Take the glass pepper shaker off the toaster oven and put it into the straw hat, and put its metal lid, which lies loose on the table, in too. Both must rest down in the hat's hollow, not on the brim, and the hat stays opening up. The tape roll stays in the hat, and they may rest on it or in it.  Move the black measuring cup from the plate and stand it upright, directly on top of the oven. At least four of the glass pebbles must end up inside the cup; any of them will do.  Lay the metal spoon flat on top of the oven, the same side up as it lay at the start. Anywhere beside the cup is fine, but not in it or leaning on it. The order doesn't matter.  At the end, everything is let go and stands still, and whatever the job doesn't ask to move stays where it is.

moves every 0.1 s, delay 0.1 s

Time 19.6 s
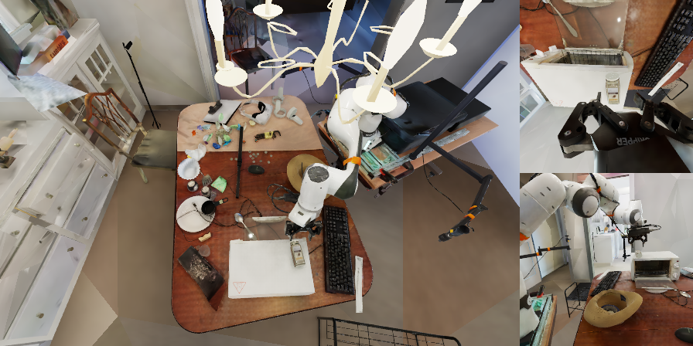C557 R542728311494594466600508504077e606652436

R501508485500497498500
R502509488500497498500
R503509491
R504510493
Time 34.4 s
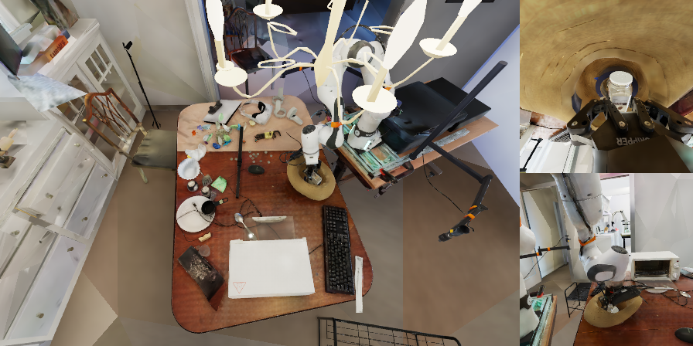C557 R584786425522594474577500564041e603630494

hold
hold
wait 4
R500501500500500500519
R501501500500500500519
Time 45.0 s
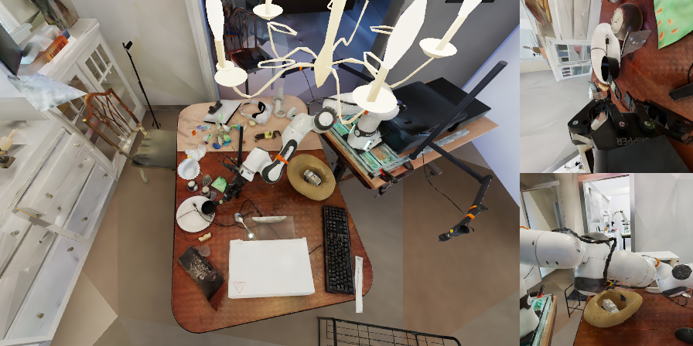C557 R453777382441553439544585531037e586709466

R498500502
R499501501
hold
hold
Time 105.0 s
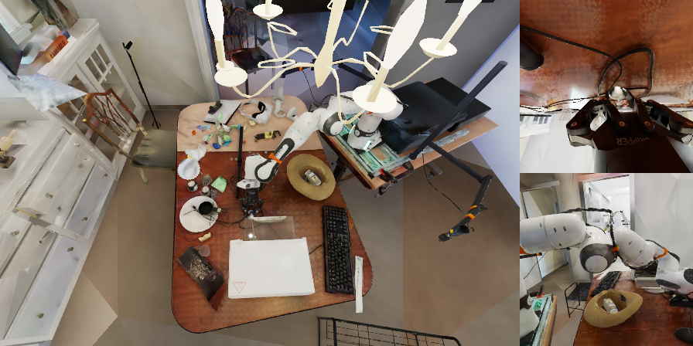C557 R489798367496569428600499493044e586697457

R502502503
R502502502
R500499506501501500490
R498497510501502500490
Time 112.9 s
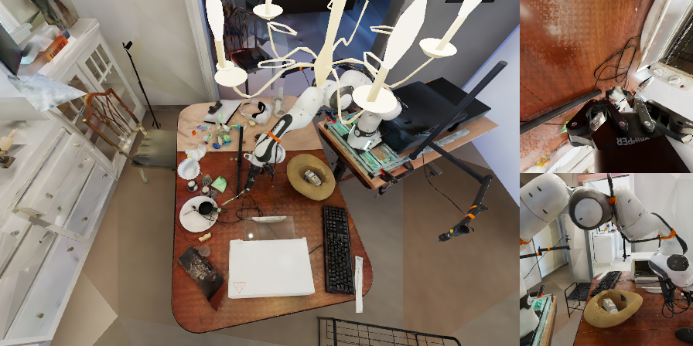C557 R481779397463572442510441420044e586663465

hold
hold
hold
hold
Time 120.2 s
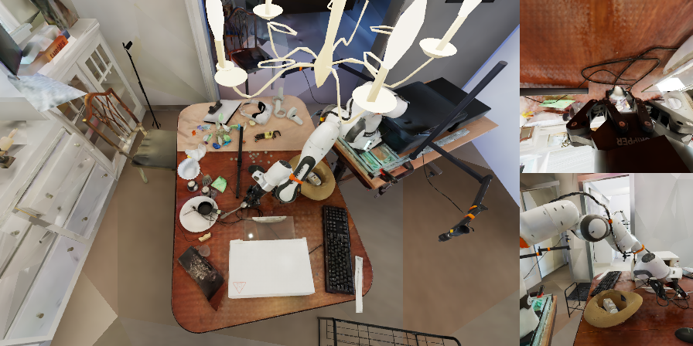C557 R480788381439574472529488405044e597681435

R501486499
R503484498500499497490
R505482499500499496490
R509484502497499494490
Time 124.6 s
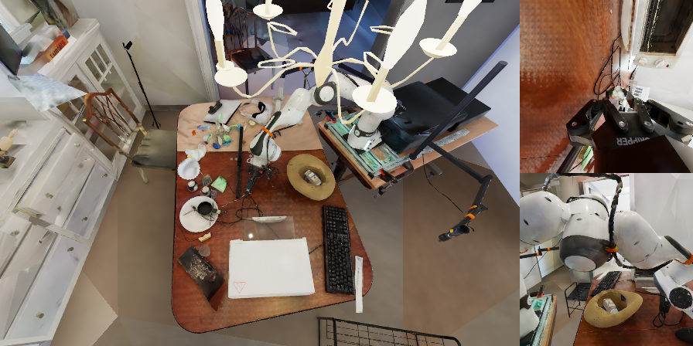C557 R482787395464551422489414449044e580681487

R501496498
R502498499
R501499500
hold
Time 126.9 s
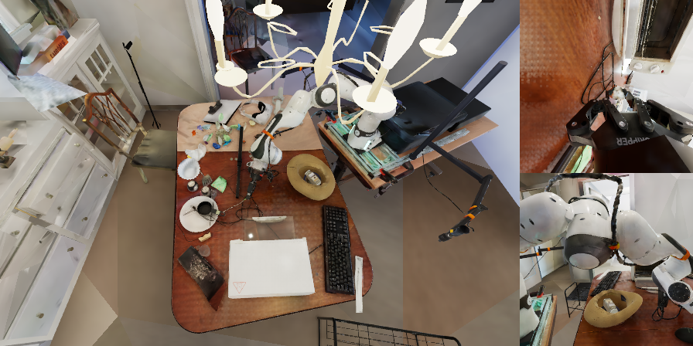C557 R484784387467550420491414450044e580681483

R488506488
R487507488
R486508488
R485510488500503500490
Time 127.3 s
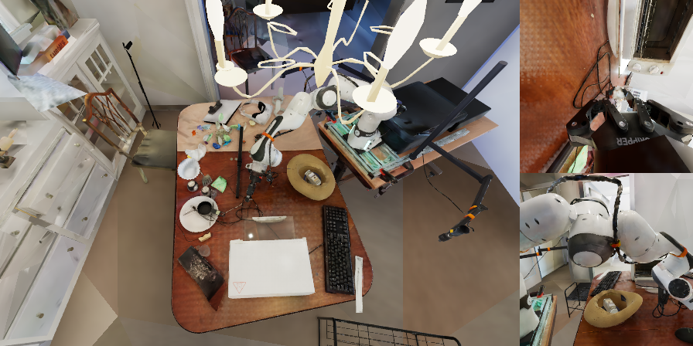C557 R483783382467551420491414449044e581682478

R484511488500503500490
R484511488
R484511488
R484510489
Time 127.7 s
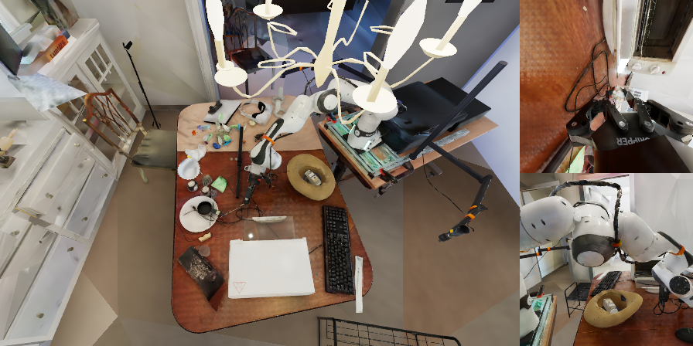C557 R481783378467551421490415449044e581683474

R486510492
R488510496500502502490
R491510499
R493510502502501502490
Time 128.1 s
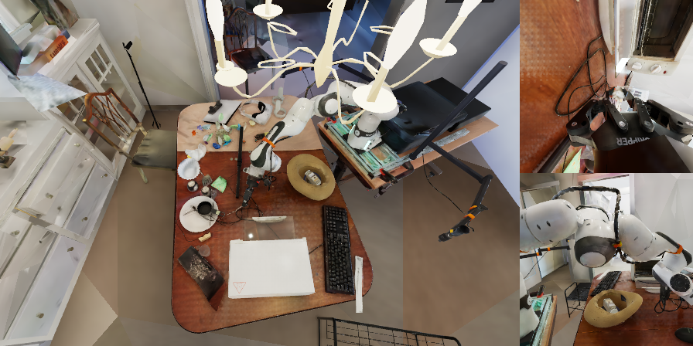C557 R479783375467552421490415448044e581685471

R495510504503501503490
R497510504504501503490
R498509504504501503490
R499509504505501504490
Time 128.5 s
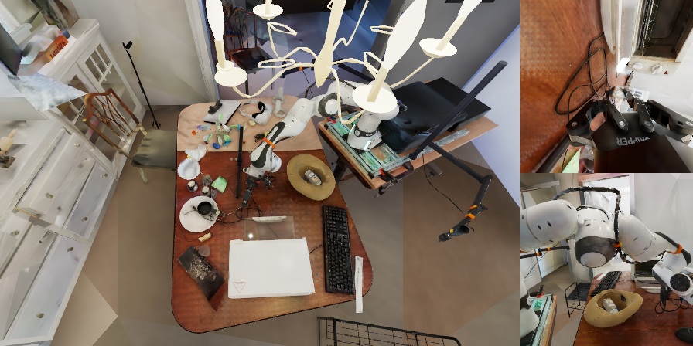C557 R479784376466553422491416447044e582685470

R500508505506500504490
R500508505507500505490
R501507505507500505490
R501507505507500505490
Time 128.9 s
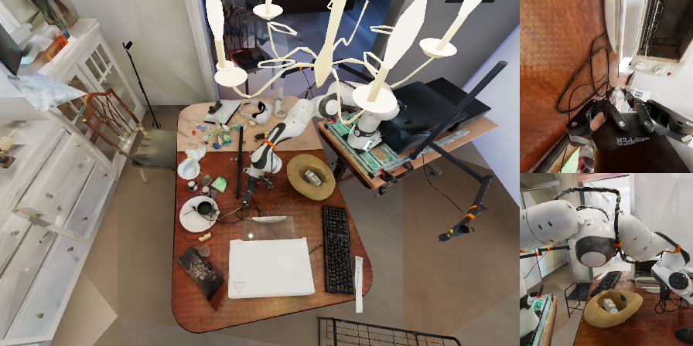C557 R479784376465555424493417444044e582685469

R502506505507499504490
R502506505508499504490
R502506505508499504490
R502506505508499504490
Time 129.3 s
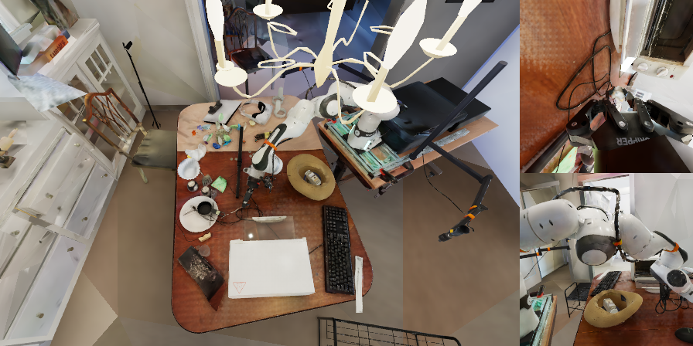C557 R478784376464557426496420440044e582684468

R503506505508499504490
R503507505508499504490
R503507506508499504490
R503507506508499505490
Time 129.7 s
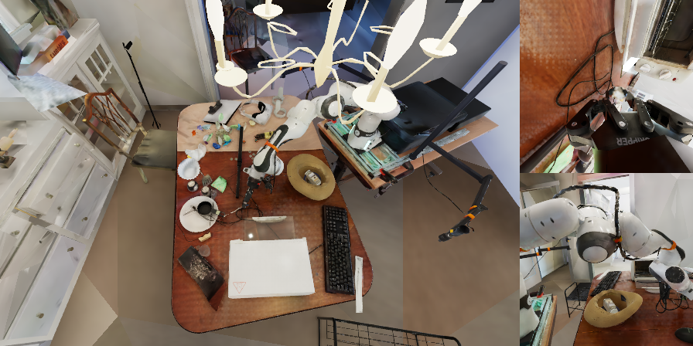C557 R479784376462560429499423436044e583683466

R503507506508499505490
R503507505508499505490
R503507505508498504490
R503507505508498504490
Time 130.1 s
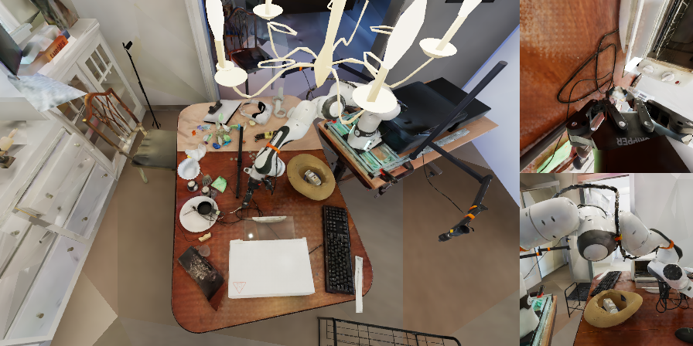C557 R479785376461562432502427432044e583682464

R503507505508499504490
R503506505508499504490
R504507505508499504490
R504507505509499504490
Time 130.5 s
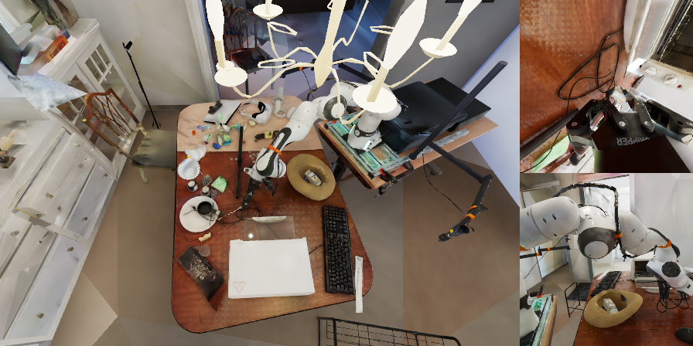C557 R478785376459565435506431428044e584681462

R504507505509499504490
R504507505508499504490
R504507505508499504490
R504507505508499504490
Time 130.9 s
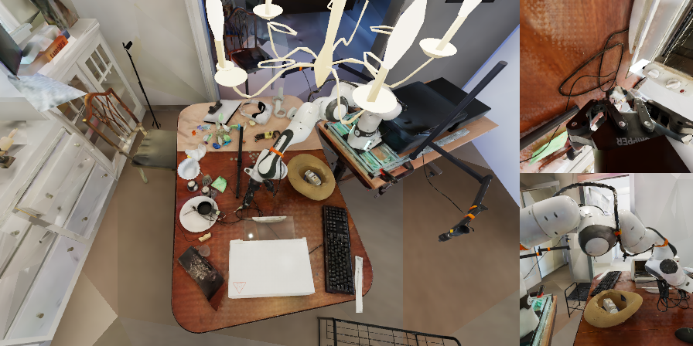C557 R479785376458567439509436423044e584680460

R504507506508499504490
R504507505508499504490
R505507505508499504490
R505507504508499504490
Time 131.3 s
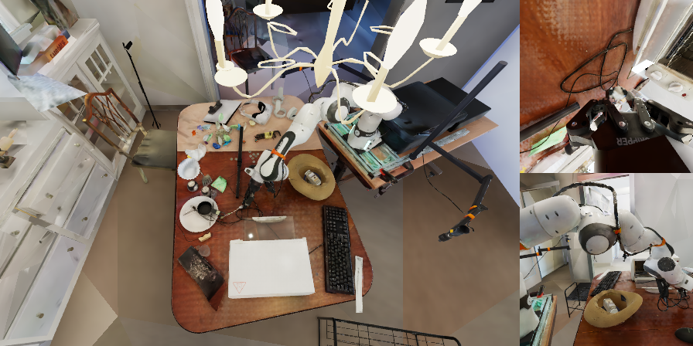C557 R478785376456569443512441420044e585680458

R505508504508499504490
R505508504508499504490
R505508505509499503490
R505507505509499503490
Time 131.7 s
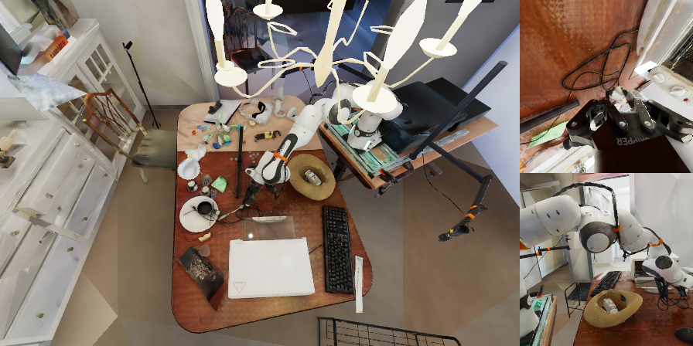C557 R478785376453570446515447417044e586680455

R505507504508499503490
R506506503508499503490
R506507504508499503490
R506508505506500502490
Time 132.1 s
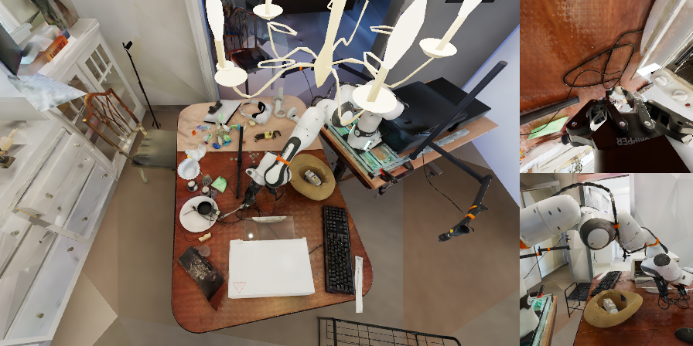C557 R478785377451572451518454413044e588679452

R506508504504500502490
R506509504
R506509504
R506509503
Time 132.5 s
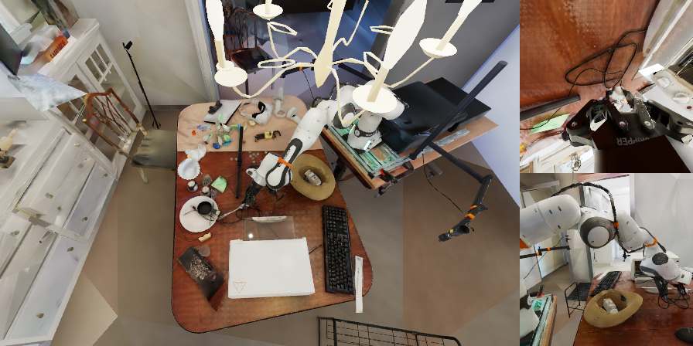C557 R478785377450573453519456412044e588678450

R505507501
R503505500
R501503500
R499502501
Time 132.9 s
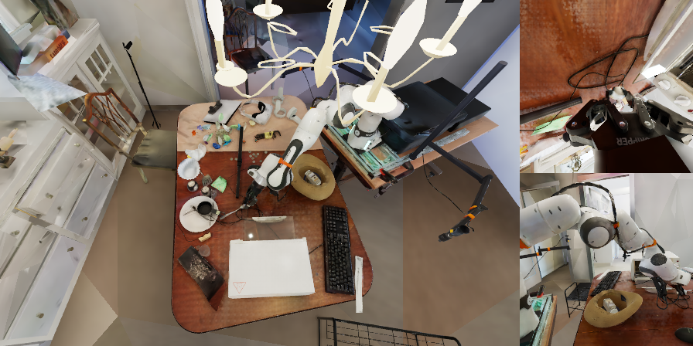C557 R480786377450573454519457412044e588678450

R499502501
R498502500
R499502499
R499501499
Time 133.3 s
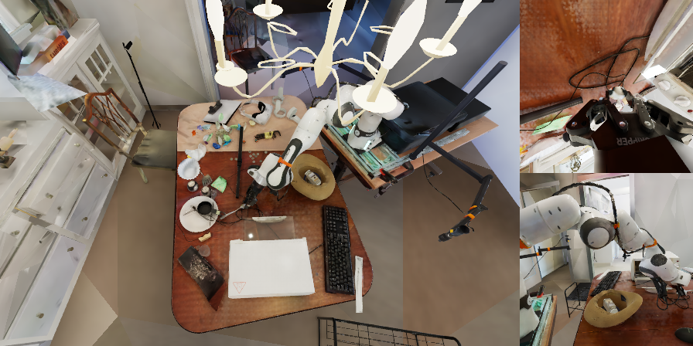C557 R480787378450573454519457412044e588678451

R499501498
R498500498
R498500499
R498499499
R498499499502500501490
R498500499504500502490
R499500499505499503490
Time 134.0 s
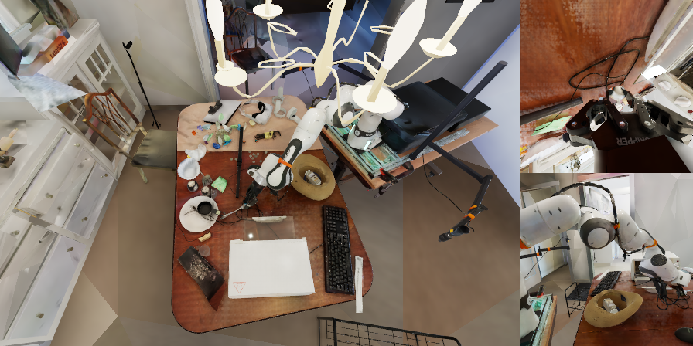C557 R480787378450573454520458412044e588679451

R500500499505500503490
R500500500505500503490
R499500502506500503490
R499500503506501503490
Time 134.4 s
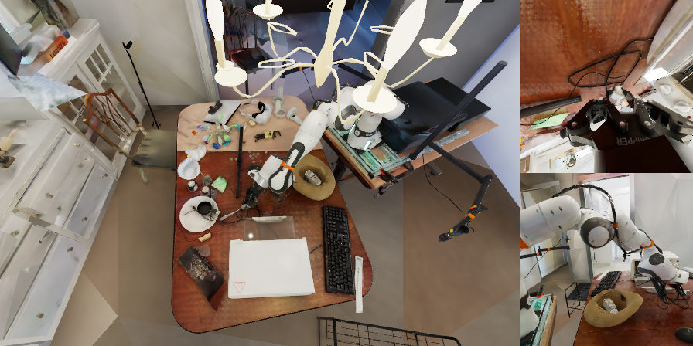C557 R480787377448574457523464410044e590679447

R499500503506501503490
R500499502506501503490
R499498502506501502490
R499498503505501502490
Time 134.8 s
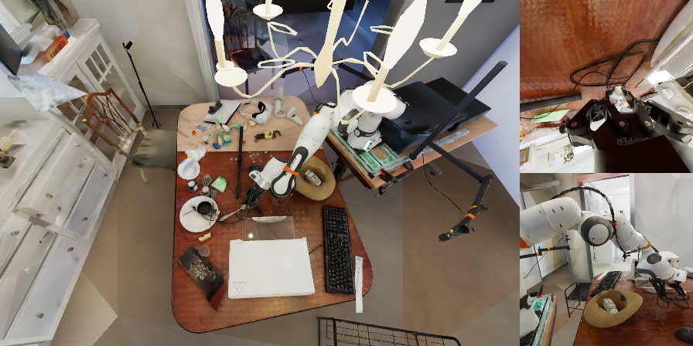C557 R480788377446575461525471408044e592680443

R499498503505500502490e508497488
R499498503505500502490
R499498505505501503490
R499498505505501503490
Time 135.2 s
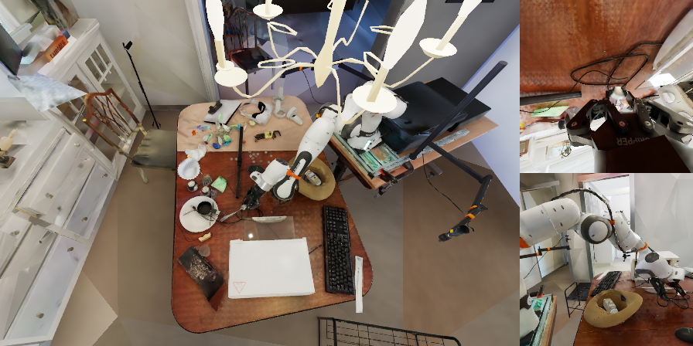C557 R480788377444575465528477407044e594680439

R500499504505501503490
R500500505506501502490
R500501506506501502490
R501501505506501502490
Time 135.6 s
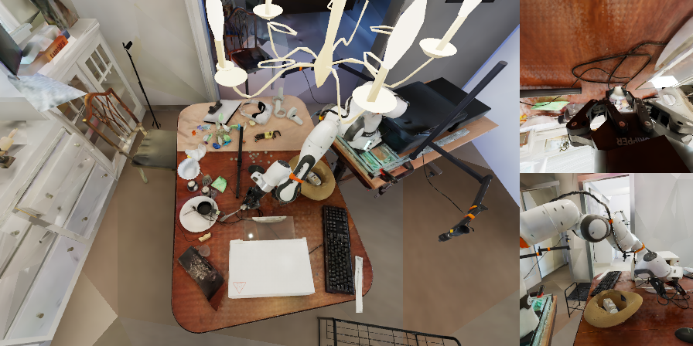C557 R480787377441574469529484406044e597680436

R501502505505501502490
R501502506505501501490
R500502507505501501490
R500501507503502500490
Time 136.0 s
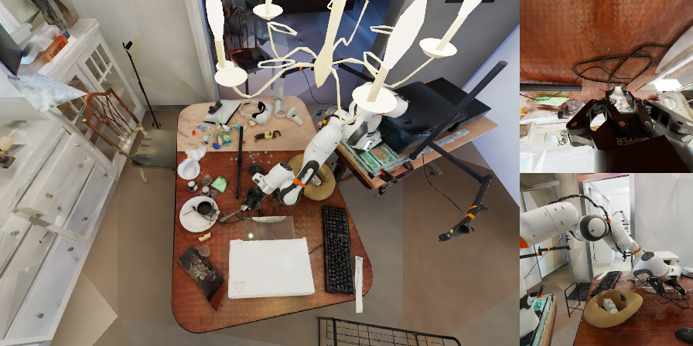C557 R480787376438574472531491405044e600682432

R500501506
R500501506
R499501507
R499501508
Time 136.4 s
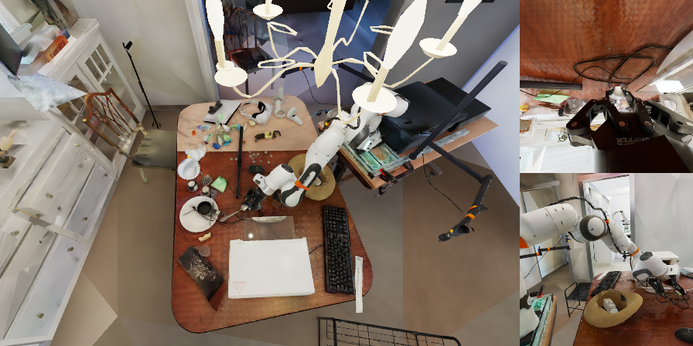C557 R480787376437573474531493405044e602683430

R500501506
R502501504
R503501502
R503500501
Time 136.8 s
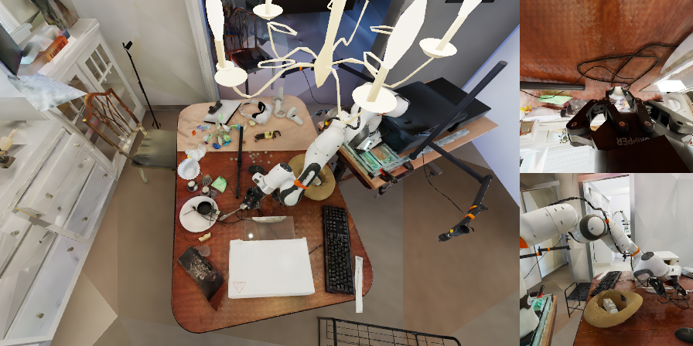C557 R479788378438574475530493405044e601683430

R503499500
R502498500
R502498500
R502498500
R501498500
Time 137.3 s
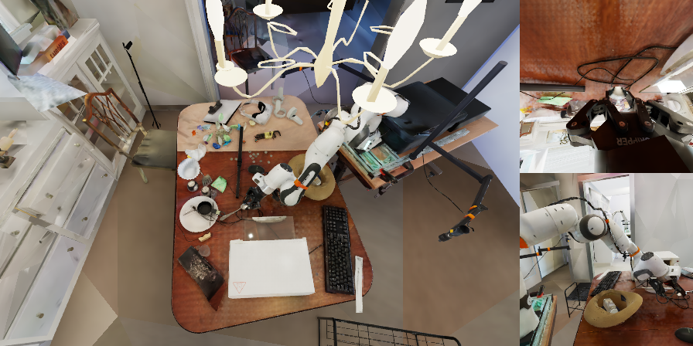C557 R480788378438575475529492405044e601682430

R501498500
hold
hold
hold
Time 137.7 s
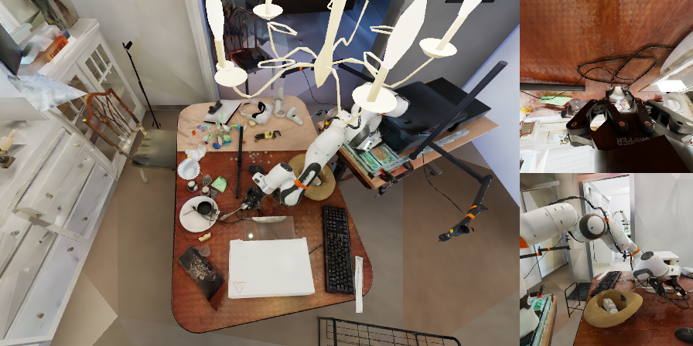C557 R480788378438575475529492405044e602682430

hold
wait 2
R504502500500499498490
R508503500500499496490
R508504500500500494490
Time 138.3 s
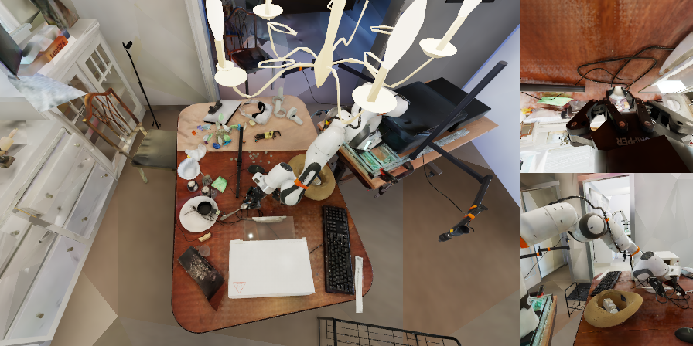C557 R481788378439575475529492405044e602681430

R506503500499501494490
R504501501499502494490
R502502502499502495490
R501503502499503495490
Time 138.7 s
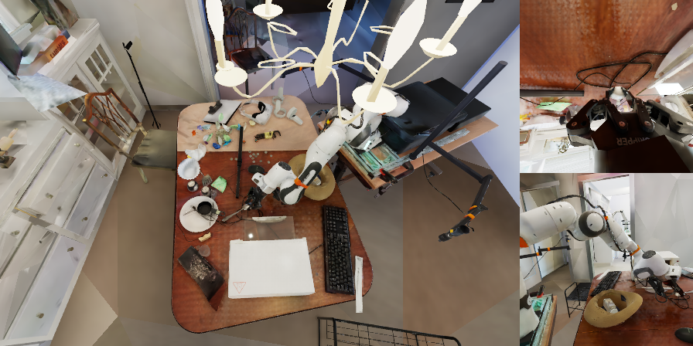C557 R483789378444579474529489405044e602680430

R501503502498503495490
R500503503498502496490
R499503504497502497490
R498502506497502497490
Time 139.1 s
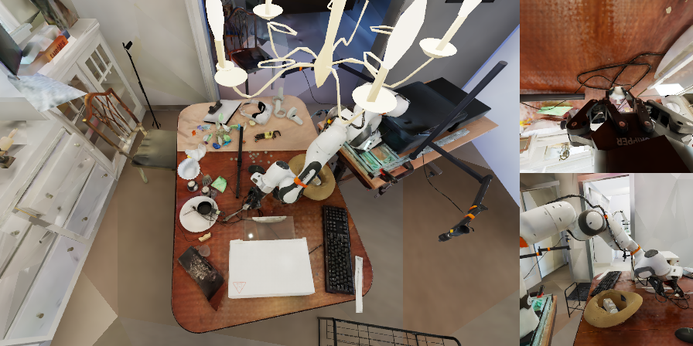C557 R483790379447581474527487405044e602679430

R497501507496502497490
R496500507495501497490
R496499506495501498490
R495499507495501498490
